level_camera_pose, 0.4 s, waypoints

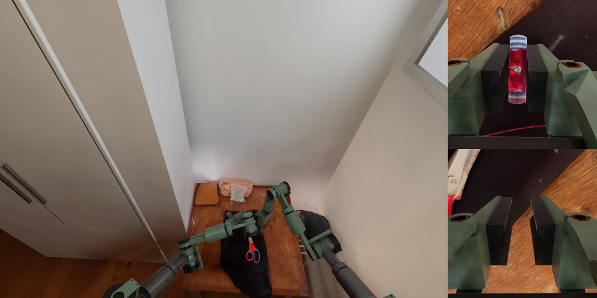R 205 1224 570, -3 100 -4, 68 5 73, 14. L 15 1250 618, -24 91 34, 80 -1 60, 13. Camera 1299, -1 71 70, 100 1 0
R551806392497600496568505573014 L504812405476591534580499560013

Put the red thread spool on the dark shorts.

R556808414488599502531501595013 L509817409475591534580499560030
